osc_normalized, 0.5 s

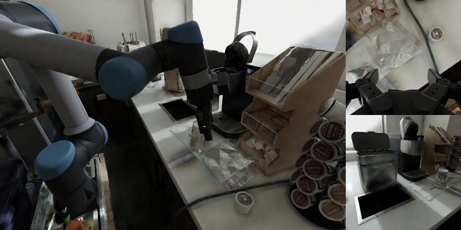R 468 -182 211, 21 -10 -97, -61 -79 -5, 85. Camera 203 -540 520, 33 80 -50, 91 -42 -8

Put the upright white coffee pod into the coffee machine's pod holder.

[-0.005, -0.539, -0.433, -0.165, -0.129, 0.041, -1.00]
